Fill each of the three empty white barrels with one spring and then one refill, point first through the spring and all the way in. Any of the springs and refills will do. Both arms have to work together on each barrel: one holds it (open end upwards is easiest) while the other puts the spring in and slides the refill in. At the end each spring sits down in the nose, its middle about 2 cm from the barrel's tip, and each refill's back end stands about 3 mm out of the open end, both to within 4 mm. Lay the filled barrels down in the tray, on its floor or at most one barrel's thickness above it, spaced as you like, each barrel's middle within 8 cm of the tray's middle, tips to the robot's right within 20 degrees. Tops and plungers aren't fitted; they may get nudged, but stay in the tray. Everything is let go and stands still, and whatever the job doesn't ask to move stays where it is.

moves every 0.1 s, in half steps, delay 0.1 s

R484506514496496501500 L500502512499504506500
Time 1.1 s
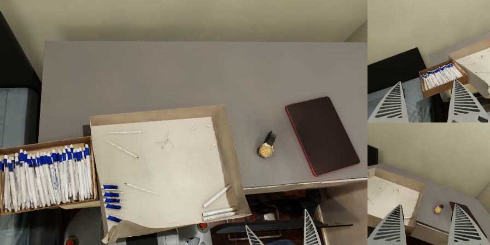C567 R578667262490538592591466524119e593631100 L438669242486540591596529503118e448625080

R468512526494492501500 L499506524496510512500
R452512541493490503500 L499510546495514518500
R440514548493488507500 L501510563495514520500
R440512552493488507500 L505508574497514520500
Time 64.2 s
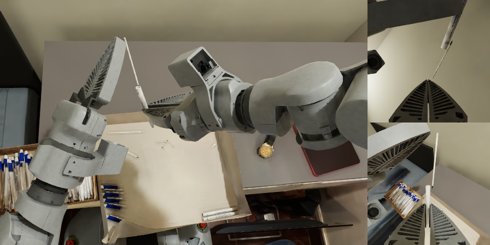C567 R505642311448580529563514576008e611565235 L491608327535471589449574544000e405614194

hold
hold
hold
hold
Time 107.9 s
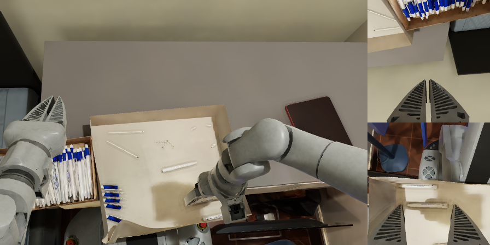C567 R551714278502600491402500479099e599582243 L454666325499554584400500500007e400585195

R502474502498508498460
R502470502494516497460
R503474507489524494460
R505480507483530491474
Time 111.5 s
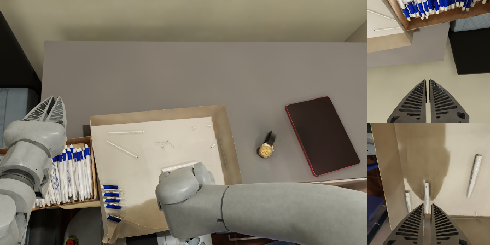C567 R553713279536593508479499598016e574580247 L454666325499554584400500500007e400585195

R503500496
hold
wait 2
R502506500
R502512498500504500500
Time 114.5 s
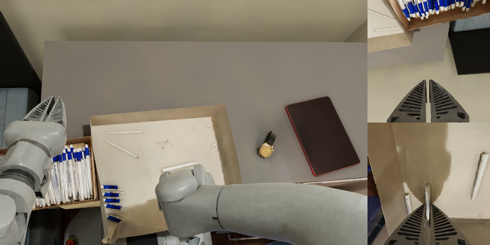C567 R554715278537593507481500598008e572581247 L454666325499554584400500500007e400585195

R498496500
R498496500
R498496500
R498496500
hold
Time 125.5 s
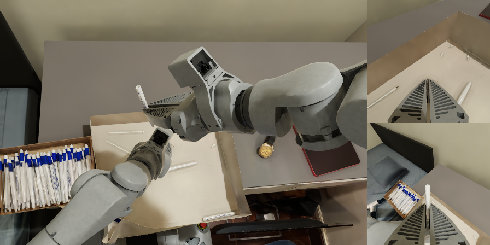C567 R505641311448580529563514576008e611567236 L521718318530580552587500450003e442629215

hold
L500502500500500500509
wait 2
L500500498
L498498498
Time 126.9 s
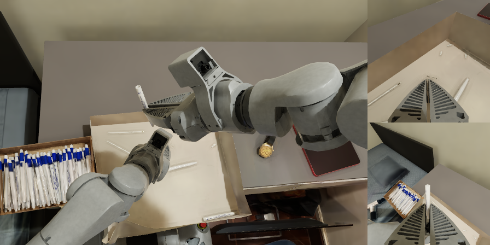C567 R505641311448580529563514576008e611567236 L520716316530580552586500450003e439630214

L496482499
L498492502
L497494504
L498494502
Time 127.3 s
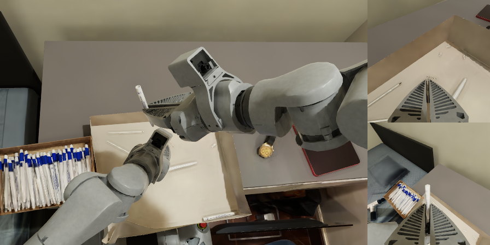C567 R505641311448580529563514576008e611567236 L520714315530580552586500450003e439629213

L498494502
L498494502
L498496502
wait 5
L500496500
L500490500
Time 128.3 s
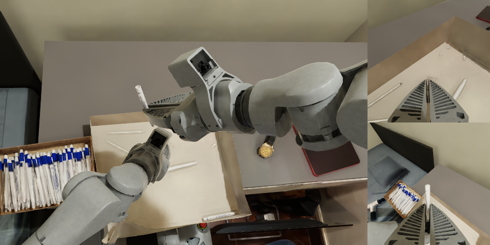C567 R505641311448580529563514576008e611567236 L520713316530580552587500450003e438629213

L503484496503506505500
L505480493507512507500
L508488485514520514500
L509496481521524519500
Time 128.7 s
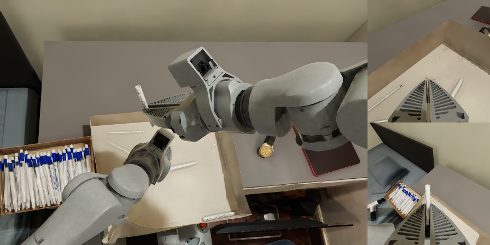C567 R505641311448580529563514576008e611567236 L521710314530579554582507444003e436628213

L511500479523526520500
L509502481522526517500e474484496
L505500482522526517500e474480498
L499492492523526520500
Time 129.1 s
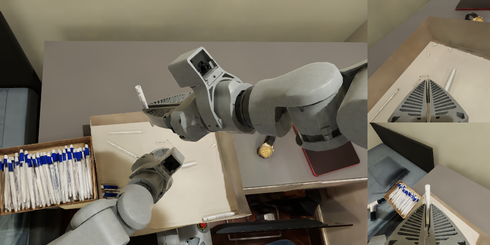C567 R505641311448580529563514576008e611567236 L523711309530574560568527432003e432626212

L499490492521528519500
L499488492521528519500
L492482497521526521500
L492480497519528521500
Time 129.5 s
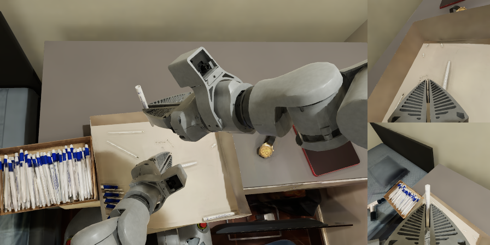C567 R505641311448580529563514576008e611567236 L522710306531570564549546426003e428621213

L488472500517528521500
L483466504517528521500
L480460509517530521500
L478456511517530521500
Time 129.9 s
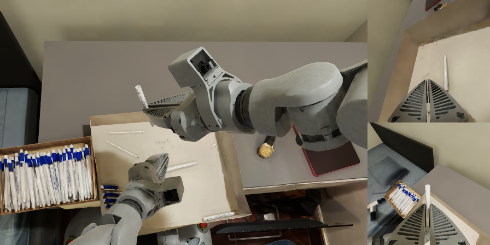C567 R505641311448580529563514576008e611567236 L519706305535568565525560424003e423612214

L473446516517528521500e470444498
L471442516515530520500e471442494
L467440517513530522500
L463432521515530522500
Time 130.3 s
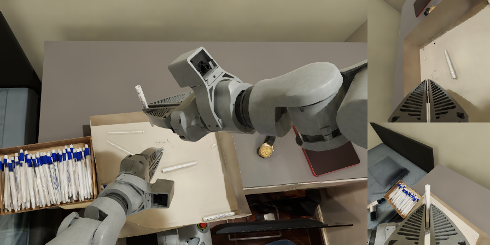C567 R505641311448580529563514576008e611567236 L514697307538567564499569427003e418600213

L462420527515532522500
L458416526513532522500
L453406534511532522500
L451404533511530522500
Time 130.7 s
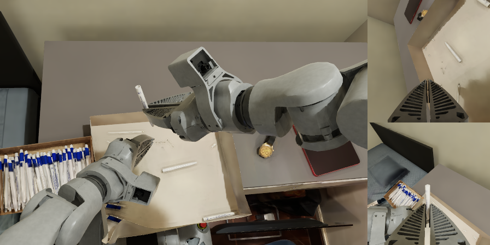C567 R505641311448580529563514576008e611567236 L506681311542568560473572436003e412586210

L448398535511532522500e476446470
L449398531509532522500e482454473
L449400529509532522500
L451396529509532522500
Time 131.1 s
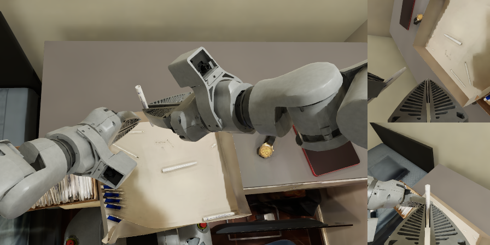C567 R505641311448580529563514576008e611567236 L497662317545571554450570449003e410575206

L457388530511532520500
L464388525511534522500
L475396519511534522500
L482398516511534522500e535466523
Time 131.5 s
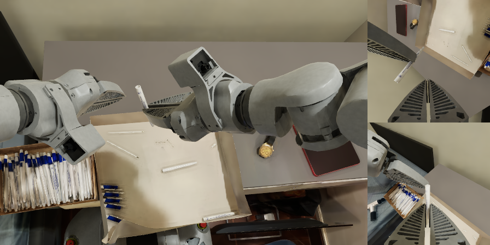C567 R505641311448580529563514576008e611567236 L489640322547574549431565468003e412565206

L493410505513534524500e535470521
L503434496513532524500
L518448488515530524500
L529454484517528525500
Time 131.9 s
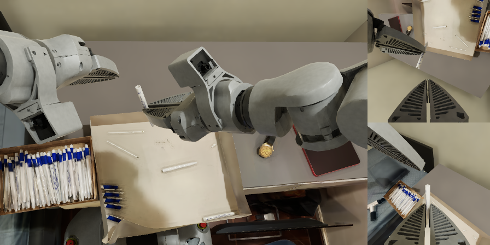C567 R505641311448580529563514576008e611567236 L489624322545576546417555490003e418558209

L531478484513522520500
L526496488508514513500
L518506490507510509500
L515504492505508507500
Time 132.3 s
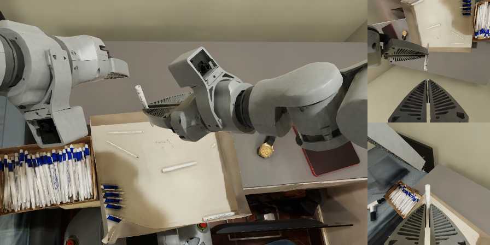C567 R505641311448580529563514576008e611567236 L495621319543577547412547503003e420555209

L509504495503506505500
L506506499503504505500
L508510499503504507500
L508512501503504507500
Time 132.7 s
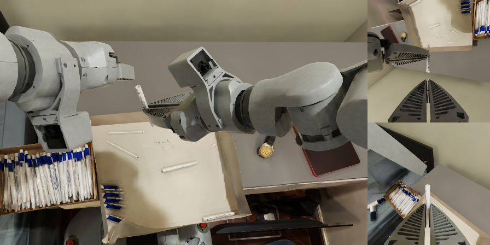C567 R505641311448580529563514576008e611567236 L496621319542577547411544507003e420555209

L506510501
L504508501
L502508500
L502506500
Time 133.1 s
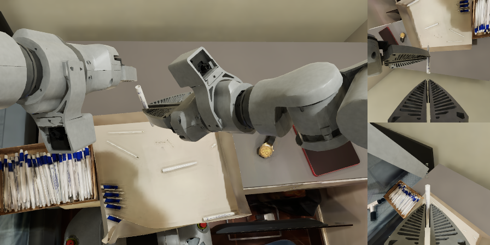C567 R505641311448580529563514576008e611567236 L497622319542578547410543508003e420555210

L500506500
L500506502
L500504500
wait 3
L500506500
L500510498
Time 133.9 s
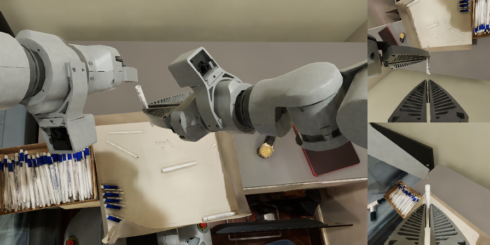C567 R505641311448580529563514576008e611567236 L497623319541578547410543509003e420555210

L503512494
L503514494
L501510496
L498506498
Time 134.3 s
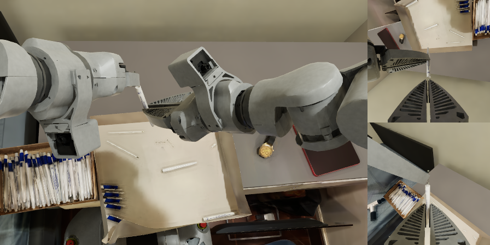C567 R505641311448580529563514576008e611567236 L498625318541578547410542509003e420556210

L498506500
L498506500
L498506498
L498504498
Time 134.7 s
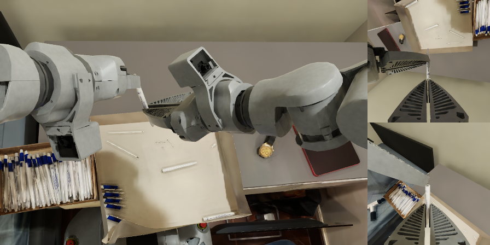C567 R505641311448580529563514576008e611567236 L499626317541578547410542509003e419557209

L498506498
L498506500
L498506500
L498506500
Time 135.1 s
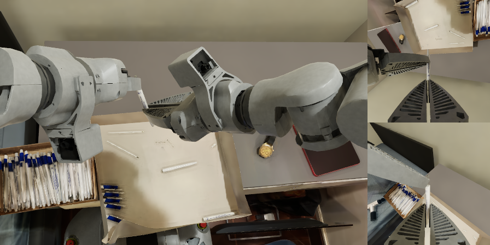C567 R505641311448580529563514576008e611567236 L499627317541578547410542509003e419557209

L498508498
L499508496
L499508496
L498508498
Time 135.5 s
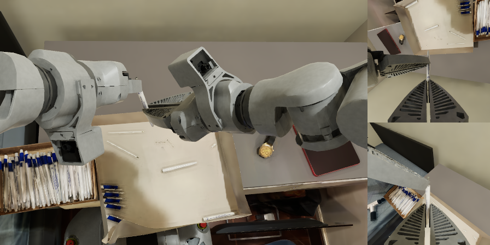C567 R505641311448580529563514576008e611567236 L499628316541578547410543509003e418557209

L498506500
L496504501
L496502501
L496502499
L496502499
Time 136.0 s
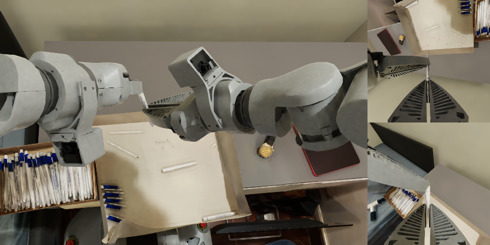C567 R505641311448580529563514576008e611567236 L499628316541578547410543509003e418558209

hold
hold
hold
L500500500500500500514
L502500500500500500506
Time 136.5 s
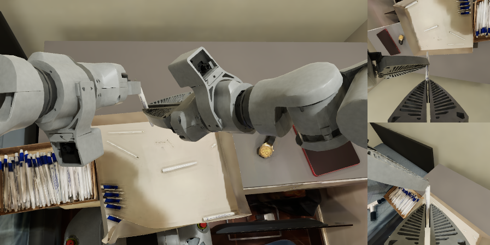C567 R505641311448580529563514576008e611567236 L499628316541578547410543509008e418558209

hold
hold
hold
hold
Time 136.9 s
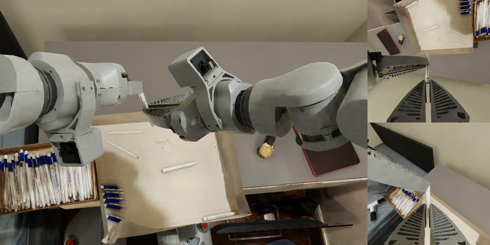C567 R505641311448580529563514576008e611567236 L499628316541578547410543508009e418558209

hold
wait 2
L490506484494496499500
L480512469490492499500
L478528458484486500500
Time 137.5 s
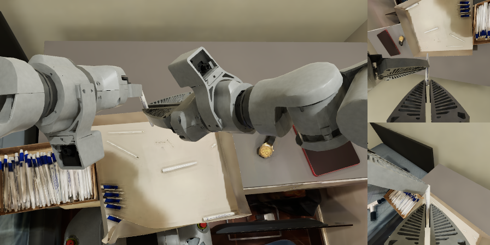C567 R505641311448580529563514576008e611567236 L498630313541579545410543505009e417558208

L483544453476480499500
L488534468482486497500
L494536471484484498500
L500550462478480497500
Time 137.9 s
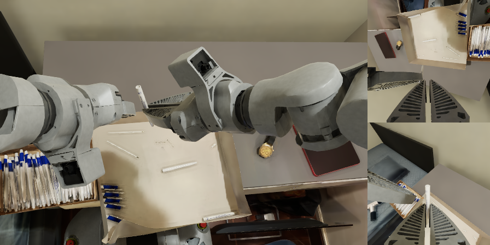C567 R505641311448580529563514576008e611567236 L496637306537585539411544488009e416559207

L501542468484484498500
L500544470486484498509
L503556462480478497509
L505548468484482498506
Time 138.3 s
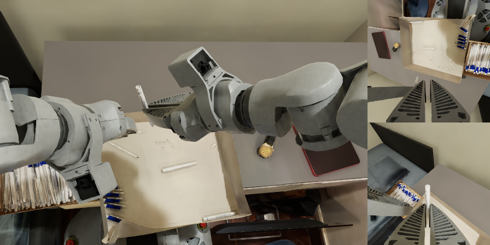C567 R505641311448580529563514576008e611567236 L497647299534589532414543471016e415561207

L506548471486482500500
L509558465484478502500
L511552469486480502500
L514554474490480503500
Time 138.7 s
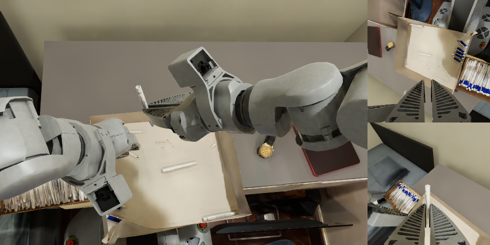C567 R505641311448580529563514576008e611567236 L498657293529592528419539456016e416563209

L514566474489478504500
L514562474491480507500
L510562485496480512500e534498527
L507570495500480514500e547500537
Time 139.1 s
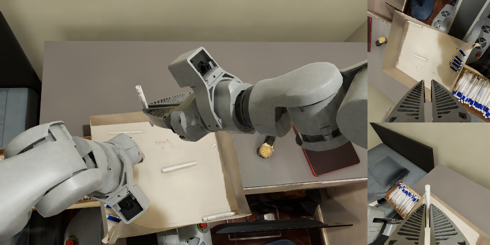C567 R505641311448580529563514576008e611567236 L499670289519594527426532441016e420566213

L510552503502484512500
L502552516508490517500
L494562527511492524500
L495552523509494522500
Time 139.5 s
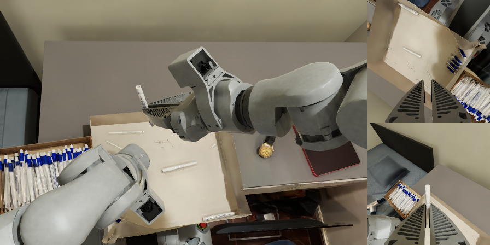C567 R505641311448580529563514576008e611567236 L498682292505594532428526436016e430567220

L492546529509498520500
L482550540511502524500e571506528
L483546536509502522500e569504524
L487532545511506520500
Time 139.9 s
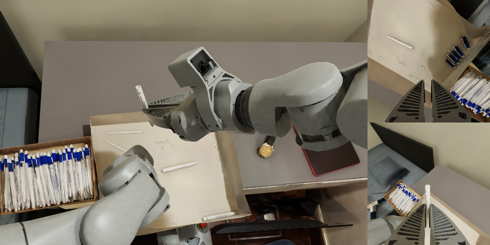C567 R505641311448580529563514576008e611567236 L495692298490592538425518436016e442570226

L481538550513508522500
L480542544511506520500
L480544540507508519500
L478546541507510519500
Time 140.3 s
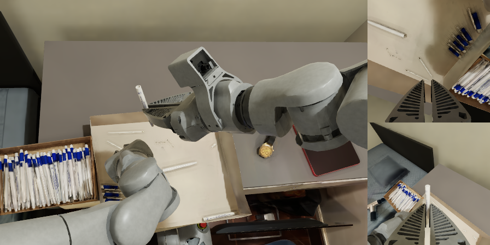C567 R505641311448580529563514576008e611567236 L489700308478586545420511441016e453574229

L483544536505510519500e555530508
L491532523504506513500e544520504
L497526518503506508500
L494528513501504508500
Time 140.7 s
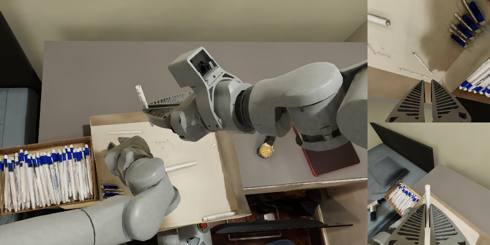C567 R505641311448580529563514576008e611567236 L485706314472582550417505445016e461579231

L494526513501504508500
L497522510501504506500
L497518508
L499516506500504502500
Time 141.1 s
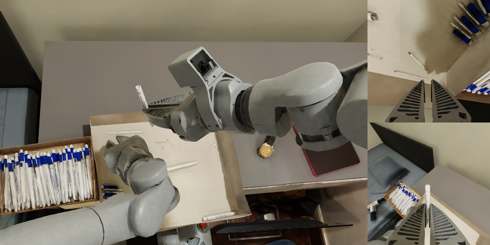C567 R505641311448580529563514576008e611567236 L484710316469581551416502446016e464583231

L499510504
L502510502
L502510502500502502500
L500514502
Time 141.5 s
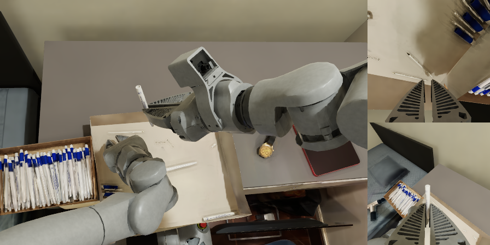C567 R505641311448580529563514576008e611567236 L483712317469580551415501447016e465584231

L500514502
L502510500500502502500
L502506500e512502500
L502504498
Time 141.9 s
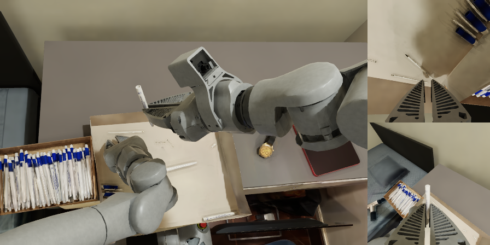C567 R505641311448580529563514576008e611567236 L483714317469580551415500448016e466586231

hold
hold
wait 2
L502502502
L502506502
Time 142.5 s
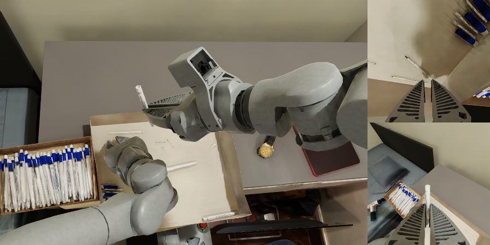C567 R505641311448580529563514576008e611567236 L483714317469580551415500448016e467586231

L502512500
L503516496
L501514496
L501514496
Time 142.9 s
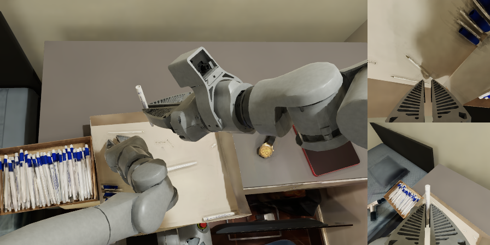C567 R505641311448580529563514576008e611567236 L483715318469580552415500448016e468587231

L501512496
L501510496
L500506498
L498506498
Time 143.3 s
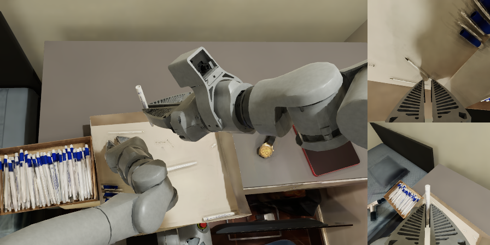C567 R505641311448580529563514576008e611567236 L483716318469580551415500447016e468588231

L500506498
L498506498
L500504498
L500504500
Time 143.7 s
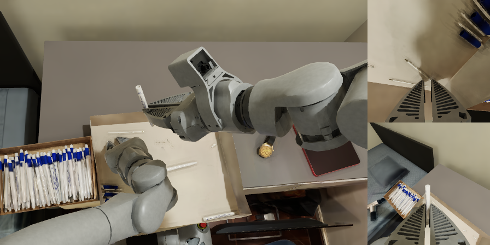C567 R505641311448580529563514576008e611567236 L483717317469580551415500448016e468588231

L500504500500500500495
L500502500500500500495
L500502500500500500495
hold
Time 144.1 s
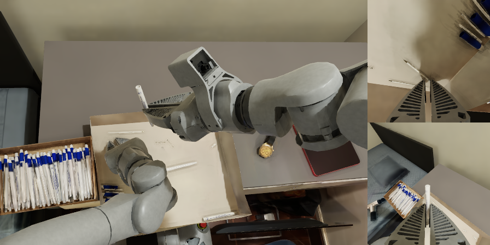C567 R505641311448580529563514576008e611567236 L483718317469580551415500448011e468589231

L502502500
L502502500
L500502500500500500495
L500502500500500500495
L500502500500500500495
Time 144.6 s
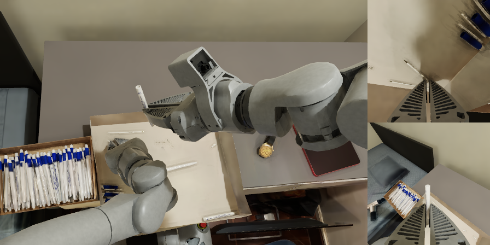C567 R505641311448580529563514576008e611567236 L483718317469580551415500448001e469589231

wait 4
L500502500500500500508
L500498500
L500492498
L503476492500502502500
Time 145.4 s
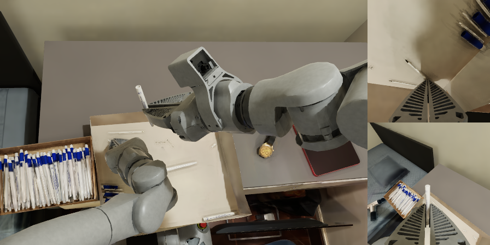C567 R505641311448580529563514576008e611567236 L484718317469580551415500448000e468587231

L502460488499506504500
L505434477499512506500
L507418467497516508500
L511408463495518509500
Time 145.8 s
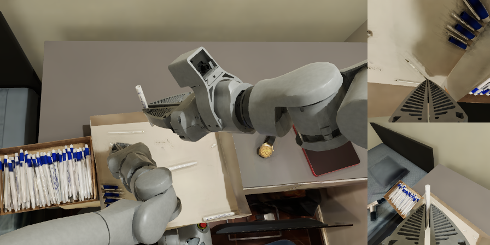C567 R505641311448580529563514576008e611567236 L487709311470580551411495455000e466578230

L512408461493520509500
L518410458491522509500
L517412456491522509500
L517412454491522509500
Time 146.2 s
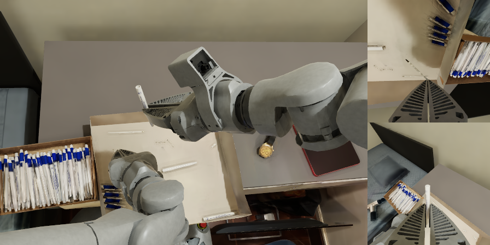C567 R505641311448580529563514576008e611567236 L490693301473582550405486471000e462562227

L517412454491524509500e499406464
L519412454491526509500e502406456
L518410458490526511500
L520414456491528509500
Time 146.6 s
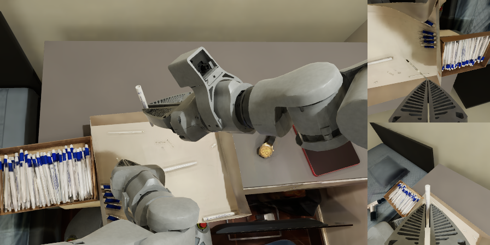C567 R505641311448580529563514576008e611567236 L494678291476584548403478490000e460546220

L516416458491528507500
L516420460491528505500
L518420462491528505500e490434444
L517424464491528505500e490440444
